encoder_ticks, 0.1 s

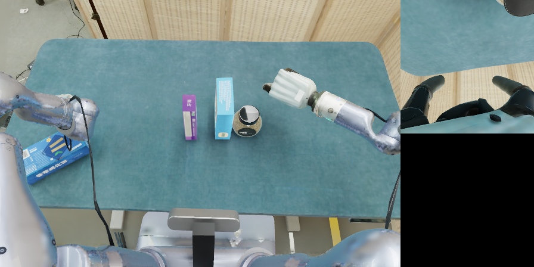R joints 41 -69 17 -73 61 -49 151, 499 -222 194, 61 -20 -77, 31 95 0, 65, tips 3 90 122, -9 145 136, -17 81 89, -32 82 77, -48 76 69. L joints -69 -74 2 -80 -43 57 65, 417 433 87, -14 -11 -99, 78 60 -17, 95, tips 15 73 135, 26 158 140, 39 79 103, 47 79 80, 66 76 77. Camera 7 -4 849, 46 3 -89, 4 -100 -1
2516,1264,2243,1215,2739,1494,3771,65,3,90,122,-9,145,136,-17,81,89,-32,82,77,-48,76,69,1264,1211,2066,1135,1559,2700,2786,95,15,73,135,26,158,140,39,79,103,47,79,80,66,76,77

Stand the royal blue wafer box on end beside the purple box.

2516,1264,2243,1215,2739,1494,3771,74,3,91,121,-9,145,136,-17,81,89,-32,82,77,-48,76,69,1300,1247,2081,1077,1620,2697,2740,103,15,73,134,26,158,140,39,79,103,47,79,80,66,76,77
